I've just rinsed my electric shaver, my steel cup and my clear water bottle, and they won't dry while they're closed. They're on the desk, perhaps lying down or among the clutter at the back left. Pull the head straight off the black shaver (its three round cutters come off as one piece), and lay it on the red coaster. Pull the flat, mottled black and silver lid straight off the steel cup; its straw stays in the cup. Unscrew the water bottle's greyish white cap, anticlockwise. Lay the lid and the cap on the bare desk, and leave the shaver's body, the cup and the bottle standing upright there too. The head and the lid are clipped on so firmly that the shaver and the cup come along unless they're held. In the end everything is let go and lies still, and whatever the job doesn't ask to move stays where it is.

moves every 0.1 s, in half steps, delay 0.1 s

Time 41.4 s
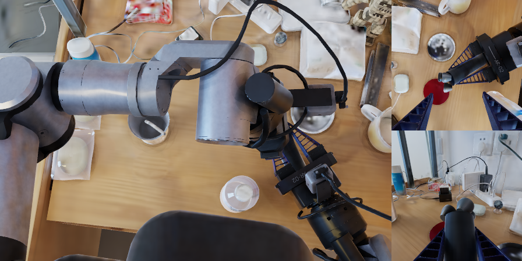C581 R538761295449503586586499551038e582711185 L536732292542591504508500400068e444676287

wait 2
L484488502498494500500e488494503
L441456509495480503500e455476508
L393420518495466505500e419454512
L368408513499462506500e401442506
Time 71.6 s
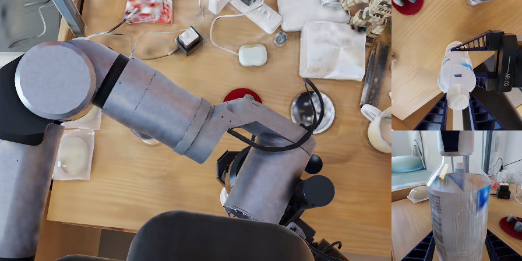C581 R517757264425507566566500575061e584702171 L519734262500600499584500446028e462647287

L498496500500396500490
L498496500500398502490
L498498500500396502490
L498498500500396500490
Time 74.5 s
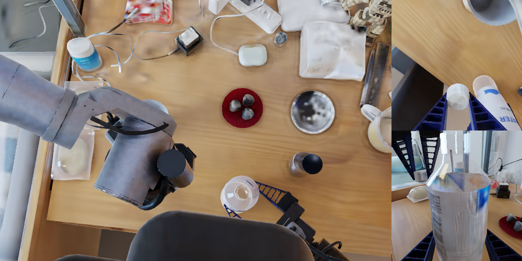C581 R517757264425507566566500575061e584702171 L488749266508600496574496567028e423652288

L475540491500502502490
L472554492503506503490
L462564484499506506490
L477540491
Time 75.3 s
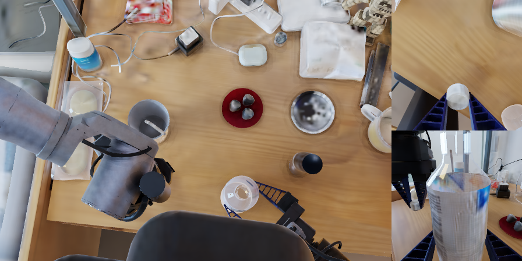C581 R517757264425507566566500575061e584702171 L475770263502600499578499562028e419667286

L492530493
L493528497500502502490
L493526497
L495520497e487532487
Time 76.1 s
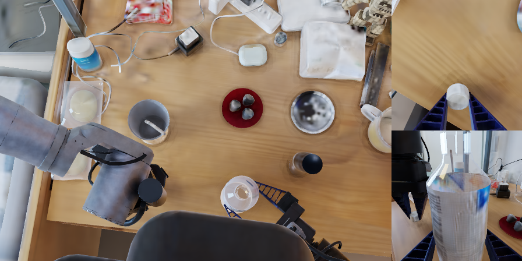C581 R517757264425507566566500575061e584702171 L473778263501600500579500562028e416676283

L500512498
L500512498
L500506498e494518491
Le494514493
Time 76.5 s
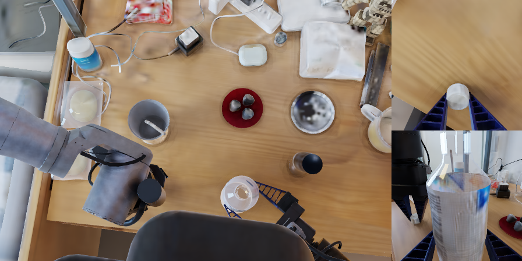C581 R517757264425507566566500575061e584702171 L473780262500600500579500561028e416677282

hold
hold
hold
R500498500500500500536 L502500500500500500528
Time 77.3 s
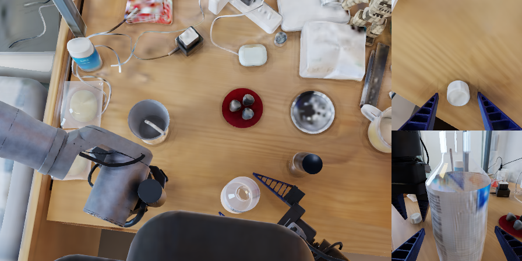C581 R518758263425508566566500575095e585701171 L473778262500600499579500562055e415677281

R510494492 L500474502
R515492486 L500472502
R517492484 L500472502
R515492486 L500474502
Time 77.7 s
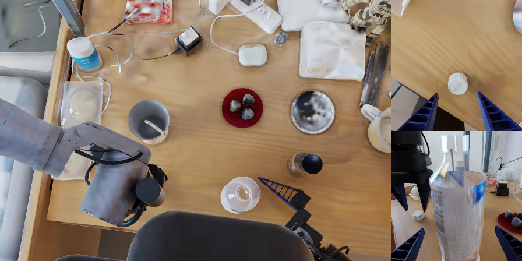C581 R521757261425508565566501575095e586699170 L473773262501600499579500562055e414674282

R514492489 L500476502
R512492489 L500478502
R508492492 L500484502
R508492492 L500484502
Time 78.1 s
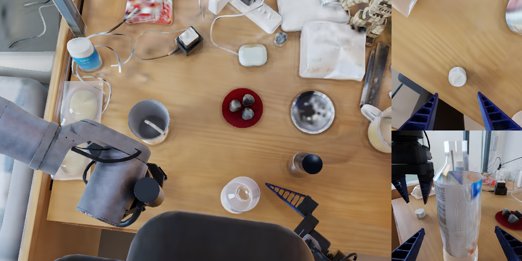C581 R523756258425508565566501575095e587697168 L473769262501600499579500562055e414672283

R509492494 L500484502
R509494494 L500486502e498500498
R507492494 L500488502e498500498
R507494494 L500488498
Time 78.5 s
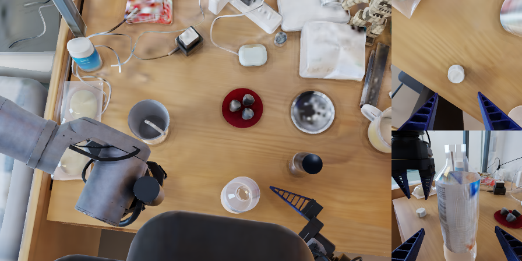C581 R525755257425508565566501575095e587696167 L473766262501600500579500562055e413670283

R505494495 L498488500
R505494495 L498490502
R505494495 L500492500
R503494497 L500490500
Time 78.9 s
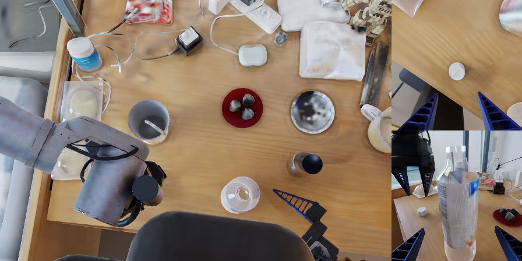C581 R526755256425508565566501575095e588695166 L473764262501600499579500562055e413669283

R503494497 L500490502
R505494495 L500490502
R505494495 L498490502
R505494497 L498490502
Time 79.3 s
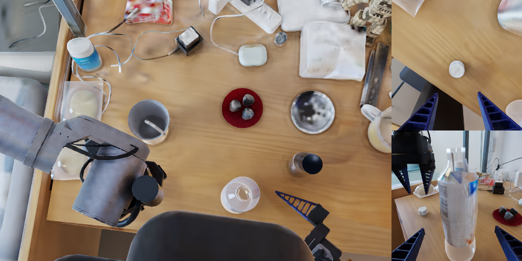C581 R528754255425508565566501575095e588694166 L473762262501600499579500562055e413668283

R505494497 L500490502
R503494495 L500490500
R503494495 L500492500
R502494500 L498496500
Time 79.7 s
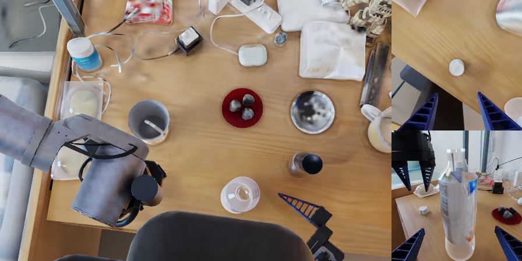C581 R529754254425508565566501575095e588693165 L473760262501600499579500562055e412667283

R500496500
R498496500
R498496500
R498496500
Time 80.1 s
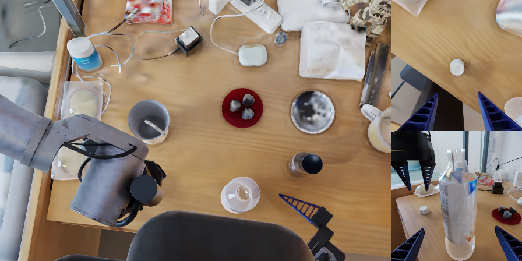C581 R529753254425508565566500575095e588693165 L473760262501600499579500562055e412667283

hold
hold
hold
hold
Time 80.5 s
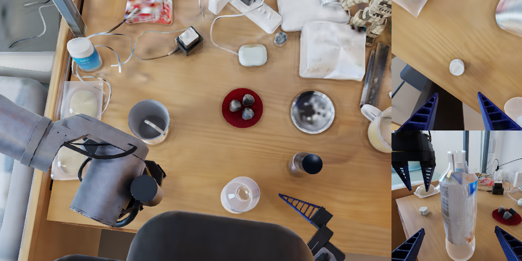C581 R529753254425507565566500576095e588693165 L473760262501600500579500562055e412667283

hold
hold
hold
hold
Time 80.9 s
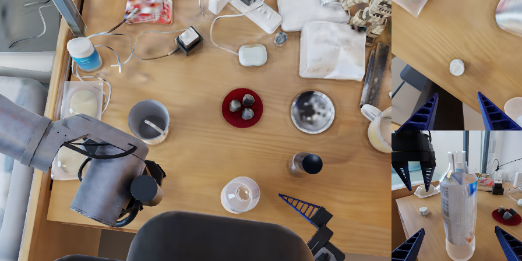C581 R529753254425507565566500576095e588693165 L473760262501600500579500562055e412667283

done
